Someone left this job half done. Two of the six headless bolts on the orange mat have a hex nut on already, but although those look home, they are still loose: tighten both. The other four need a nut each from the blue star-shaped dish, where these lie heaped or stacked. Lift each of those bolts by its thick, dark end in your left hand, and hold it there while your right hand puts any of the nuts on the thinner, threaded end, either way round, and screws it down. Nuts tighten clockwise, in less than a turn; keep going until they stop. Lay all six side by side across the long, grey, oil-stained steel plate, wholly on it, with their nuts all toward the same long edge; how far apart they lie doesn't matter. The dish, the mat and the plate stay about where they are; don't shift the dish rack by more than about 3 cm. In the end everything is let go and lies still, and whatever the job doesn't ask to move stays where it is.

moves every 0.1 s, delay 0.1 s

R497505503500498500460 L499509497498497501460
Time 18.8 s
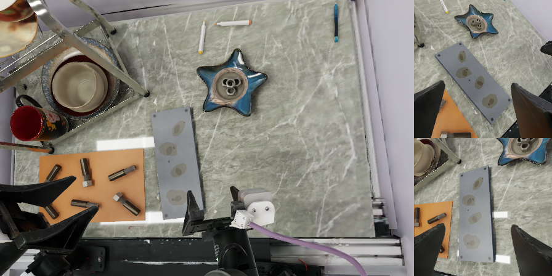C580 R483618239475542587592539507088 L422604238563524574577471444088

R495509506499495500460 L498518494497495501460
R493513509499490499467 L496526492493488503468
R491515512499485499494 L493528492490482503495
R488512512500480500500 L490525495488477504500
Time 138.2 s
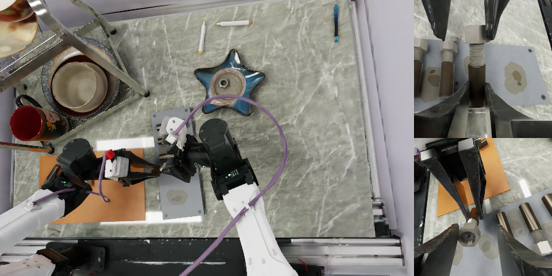C580 R447648252404527502512538592052 L441659245597526499505480402020

R506516480492486469500 L499502499
R508519478491487469500 L499502500
R510522476489487469500
R511519475490487469500
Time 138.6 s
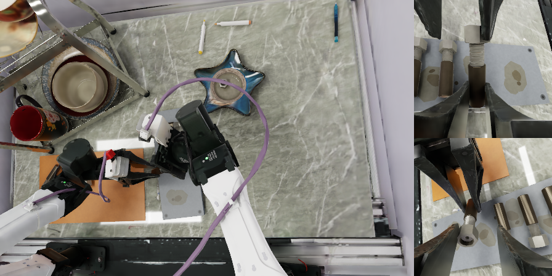C580 R446648253414550493513536592052 L441659245597526499505479402020

R510514478508477479494
R510511480524467490494
R511509482538458498495
R508504487545453504500
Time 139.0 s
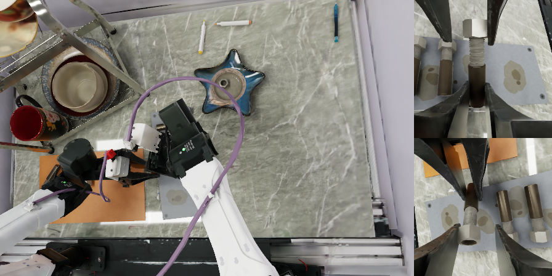C580 R447653250427566484502525597047 L441660245596526499505478402020

R504496489550449508500
R499487492554447511500
R496485494541459510500
R495486495527472507500
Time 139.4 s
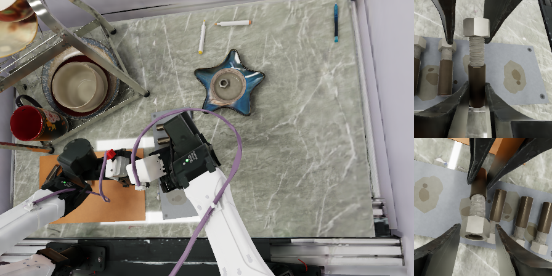C580 R450656248430569482461484591047 L441660245596526499505478402020

R494488497514484505500
R495490495507490503500
R496491493504493503500
R496491492502495503500
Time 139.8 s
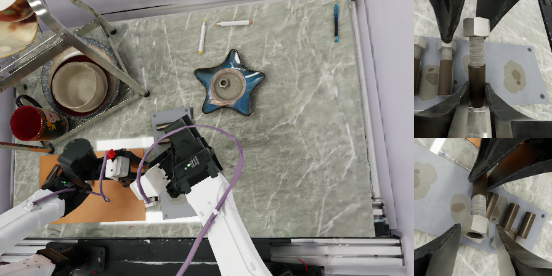C580 R450655249430569482448468580047 L441660245596526499505478402020

R497491492501496502500
R497492492500498502500
R498495493
R499498495
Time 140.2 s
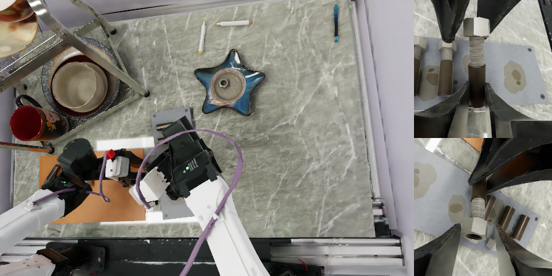C580 R449653248430569482446464576047 L441659245596526499505479402020

R500501496497500501500
R501503496497500500500
R501503497
R501502499
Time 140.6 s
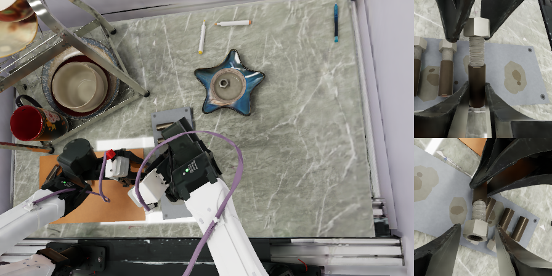C580 R449652247429568481446465576047 L441659245597526499505479402020

hold
hold
hold
R500501502
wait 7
R500500502501498503500
R501499502502497505500
R501497503503495508500
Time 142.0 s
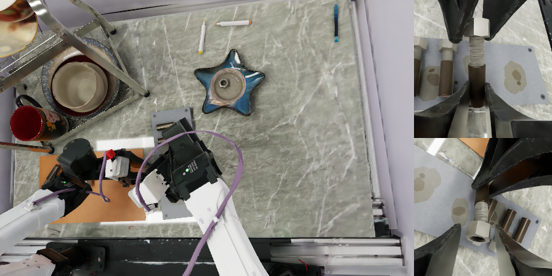C580 R449652247429568480445465576047 L441659245597526499505479402020

R502497503504494509500
R502499502503495507500
R501501500502496505500
R500503498501497503500
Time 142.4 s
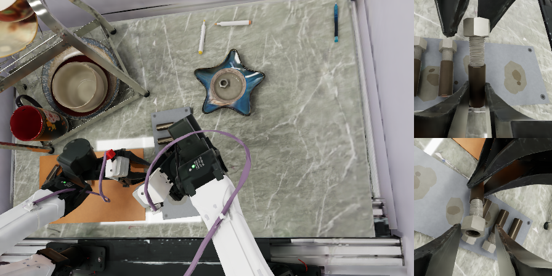C580 R449650248425563479445459573047 L441659245597526499505479402020

R500504497
R501505498500499501460
R501506498499499500460
R501505499500499500466
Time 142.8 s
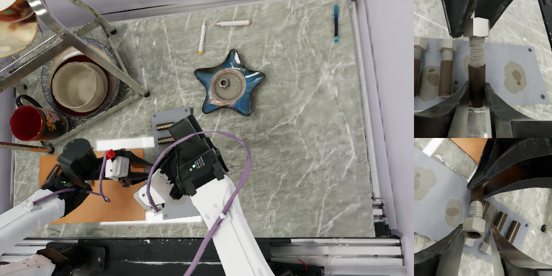C580 R449650247425562478445458572031 L441659245597526499505479402020

R501503500500500500474
R501503500500500500474
R501503500500500499474
R501503500
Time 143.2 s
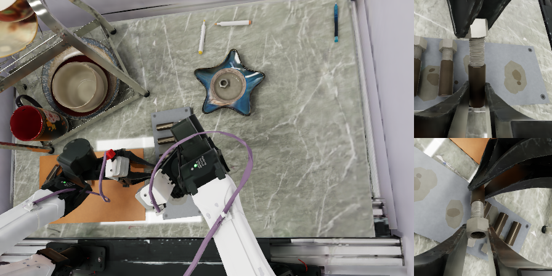C580 R449650247424561478445458572026 L441659245596526499505479402020

R501503500
R501503500
R501503500
R501503501
R501503501
R501502501
R501502501
R501501501
R502501501
R502501501
R502501501
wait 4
R500501500502502497490
R500500500504503496490
R500500500505504493490
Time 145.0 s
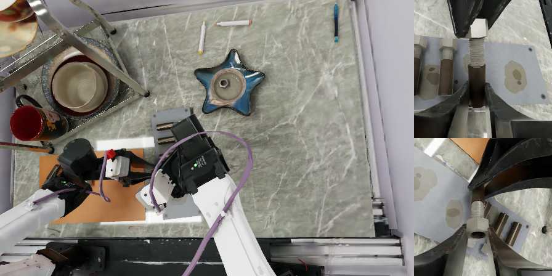C580 R449651247424562478445458572026 L441660245596527500506478403020

R501499499506505492490 L501498499
R500500499504504494490 L501496500
R498502499502503496490 L502496500
R498503499 L501496500
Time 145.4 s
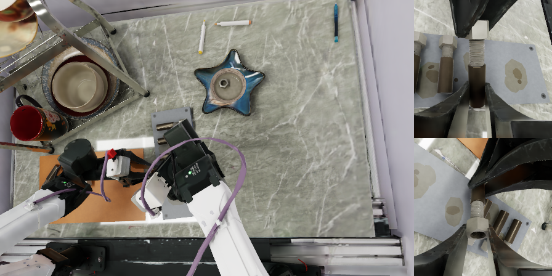C580 R448651247428567482443458571026 L441661245596528500507478403020

R496505499499500498490 L502496500
R494507499498499498490 L501496500
R493508499498498498490 L501496500
R494508499496501498490 L502496500
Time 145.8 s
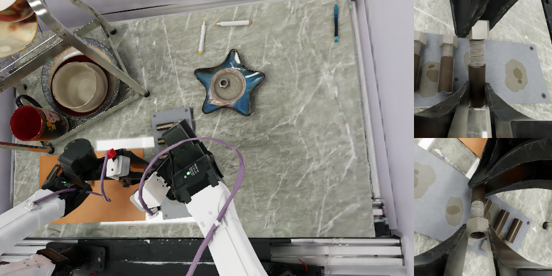C580 R448652248429568482443459571026 L440661245596528501507478403020

R495507497494503498490 L503496499502502499490
R496506497489508497490 L503495498502502498490
R496506497485512496490 L503495499502502498490
R496506496478519495490 L503495499502502498490
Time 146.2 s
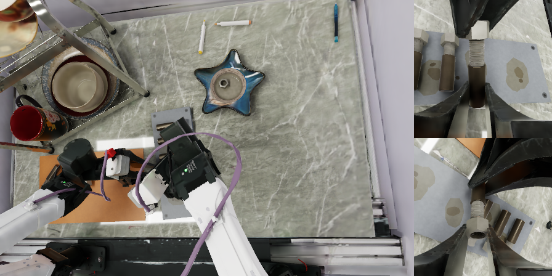C580 R447652248429568482445463575026 L440661245596528501508477403020

R496506496473524494490 L503495499502502498490
R497505496461535491490 L503495499502502498490
R497505496452544489490 L503495499502502499490
R497505496444551488490 L502496499
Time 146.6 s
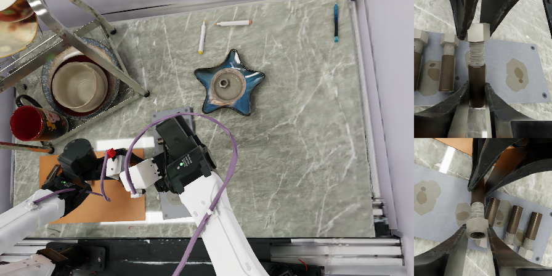C580 R447653248429568481463488592026 L440661245596528501508478403020

R498504496441555488490 L502496499
R499504496439558487490 L502496500
R498503495438558488490 L502496500
R497503495437559488490 L501496501
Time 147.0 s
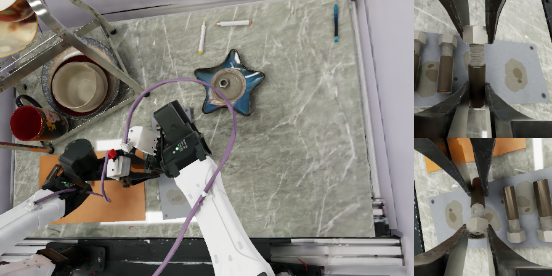C580 R447653248430569481514538591025 L441661244596528500507478403020

R496502496437559488490 L500496502
R495501497446551490490 L499496503
R494501499455542492490 L499496505
R494500500462536493490 L499496506
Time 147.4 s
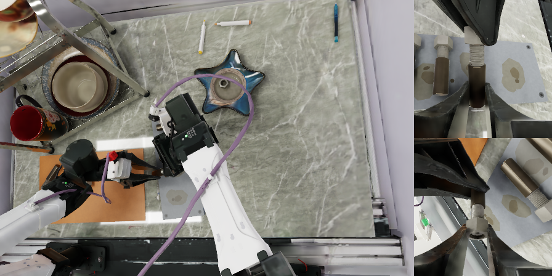C580 R448654247430569480559571539025 L441661243596527498504478402020

R495500501467532494490 L499497506
R494500501469531495490 L499498506500497500490
R495501502470530495490 L499500505500497501490
R495501502471529496490 L499501504500497501490
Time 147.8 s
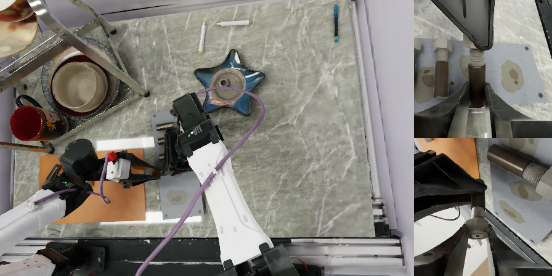C580 R448653246431569480572570494025 L442660243596526497502479402020

R495501502472529496490 L499501504500497501490
R494501502472529496490 L499501504500497501490
R494500502472529495490 L499501504500497501490
R494499503473529494490 L499500504
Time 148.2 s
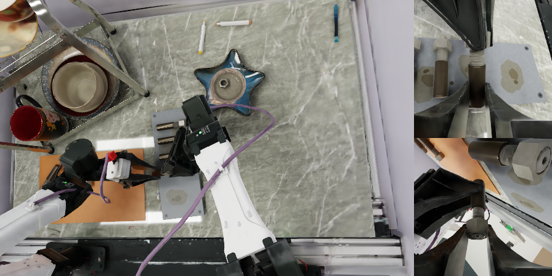C580 R448654246430568479569557455025 L441660243596526497503478402020

R494498503473529494490 L500499503
R494497502474529493490 L500499503
R494497502474529493490 L500500503
R494498502473529493490 L500500503
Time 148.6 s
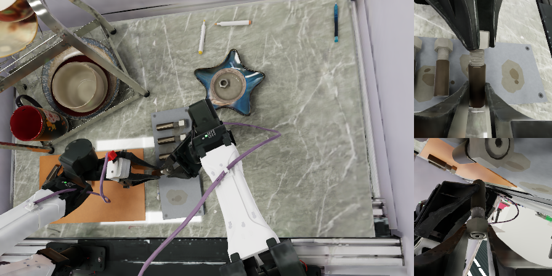C580 R448654246429567479556536425025 L441660244596526497503478402020

R494498502472529493490 L500500503
R494498502471530492490 L500500503
R494498501470530492490 L500500502
R500500500500500500490
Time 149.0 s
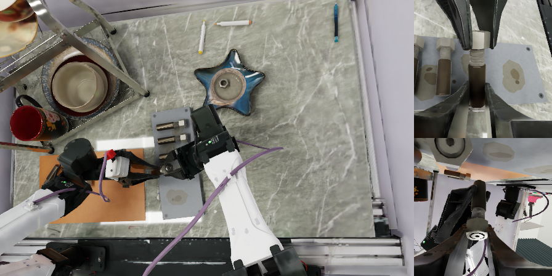C580 R448654247429567479537512408025 L441660244596526498504477403020

R500500500500500500490
R500500500504496501490 L500502501
L499503500
R499502498 L499504499
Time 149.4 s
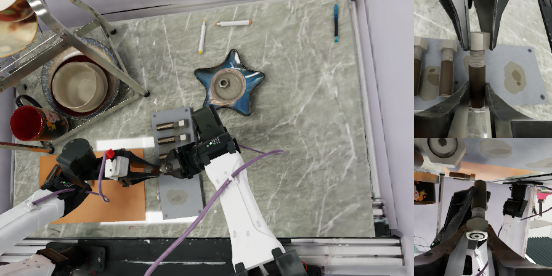C580 R448653247428567480534508406025 L441659245597526500505479402020

R499502498 L500503499
R499502498500499500520 L499503499
R499502498500499500520 L499503499
R499502498500499500518 L499503499
R497496497 L497510497496499503490
R496491497501499504500 L495517494492499505490
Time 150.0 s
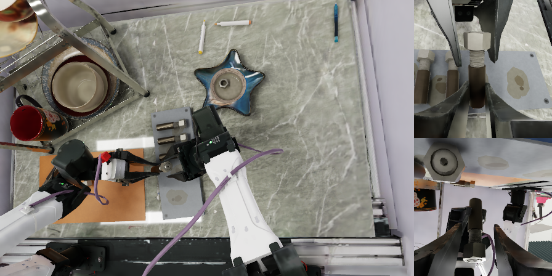C580 R449657248431570480534507406044 L442655246597523501504487401020

R496490498501499504500 L495519494491499505490
R496490498501499504500 L495518494491499505490
R505482502501499504500 L495517494492499504490
R513475504502499503500 L496515495493499504490
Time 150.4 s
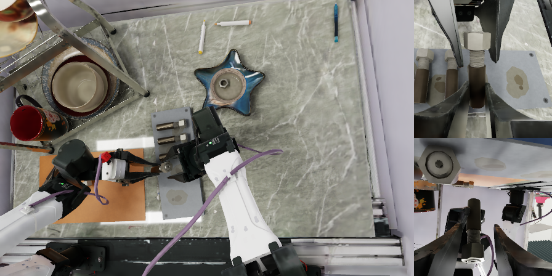C580 R449657247431569479534507406044 L442656246597524500504485401020

R523473515507495500500 L499509496495499504490
R530471525512491497500 L502503497498499505490
R531476531517486493500 L505498499501499508490
R530491526517483489500 L507493501503499510490
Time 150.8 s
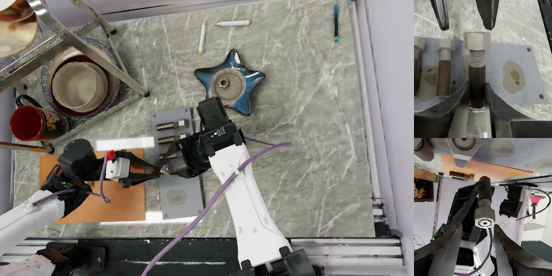C580 R452649252430569482539515409044 L441660244596528499505478403020

R528509519514481485495 L508487504506499512490
R528516516513481483495 L507483505508498514490
R528515519514481483500 L507482504509498516490
R529512522516481483500 L506484503508498519490
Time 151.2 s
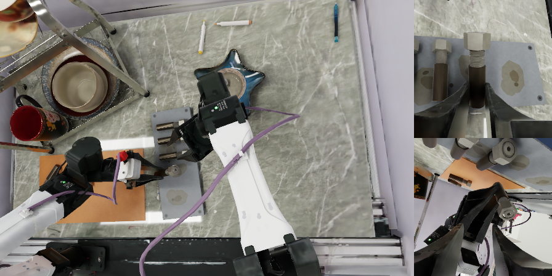C580 R457647260439578484556527421039 L444659243592539498506480402020

R529511525517481483500 L506488502508498520490
R529513525517482483500 L505491502507498521490
R530514526517482483500 L503496502508497521490
R530514526518482483500 L501500503508497521490
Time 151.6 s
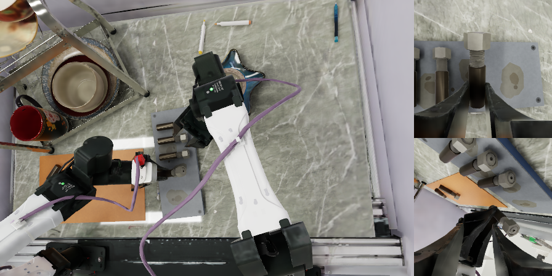C580 R461648268451586490572534439039 L448657243583556498508486401020

R530513528518482483500 L498506504508497521490
R530512529518482483500 L496511506507497522490
R529512531519482483500 L495515507507497522490
R529512531519482483500 L494516507507497522490
